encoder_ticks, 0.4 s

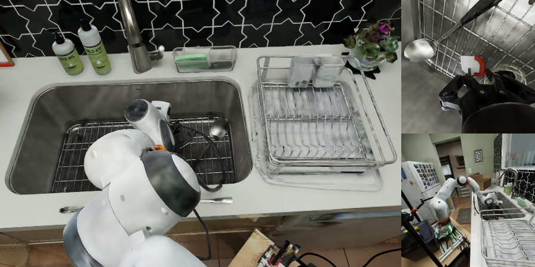R joints 0 51 -28 -104 14 161 -12, 590 -349 59, 5 -32 -95, 32 90 -29, 49. Camera 134 -13 995, 35 -39 -85, -75 -66 -1
2049,2625,1730,866,2211,3874,1910,49

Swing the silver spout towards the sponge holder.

2050,2621,1728,860,2211,3885,1910,49
